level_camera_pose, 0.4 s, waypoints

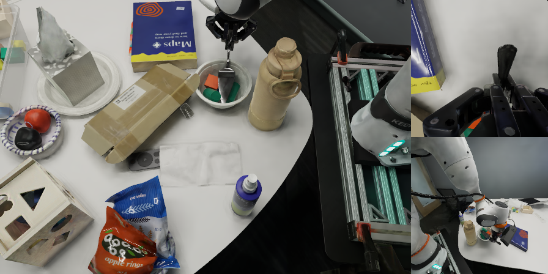R 68 647 619, 1 100 0, 99 -1 -11, 11. Camera 727, 0 89 46, 100 0 0
R517662405501600500599499489011

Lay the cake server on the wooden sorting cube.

R517647409501600500599499489000
